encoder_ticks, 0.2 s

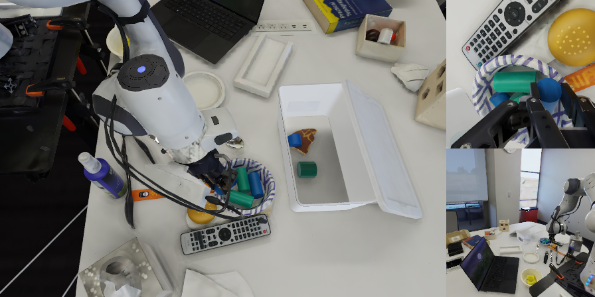R joints -33 53 1 -114 -3 186 -91, 543 -338 70, 28 -17 -95, -81 48 -32, 29. Camera 537 -553 689, 3 45 -89, 100 -6 0
1668,2648,2059,750,2019,4167,1016,29

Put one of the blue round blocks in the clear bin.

1690,2543,2054,679,2043,4138,1066,0
